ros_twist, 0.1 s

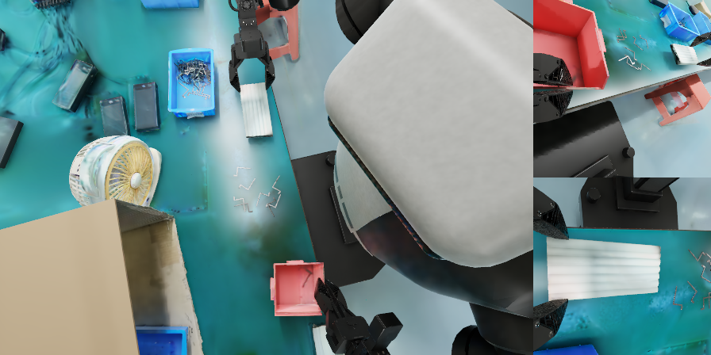R 174 -406 40, 8 49 -87, 99 -10 3, 73. L 127 167 79, 12 -75 -66, -90 20 -39, 3. Camera 237 34 872, -5 -20 -98, -97 23 0

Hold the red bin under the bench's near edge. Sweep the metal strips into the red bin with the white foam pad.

right_twist: {linear: {x: 0.011, y: 0.044, z: -0.004}, angular: {x: -0.02, y: 0.02, z: -0.03}}
right_gripper: {position: 0.050}
left_twist: {linear: {x: -0.076, y: -0.043, z: 0.001}, angular: {x: 0.07, y: -0.08, z: 0.15}}
left_gripper: {position: 0.000}
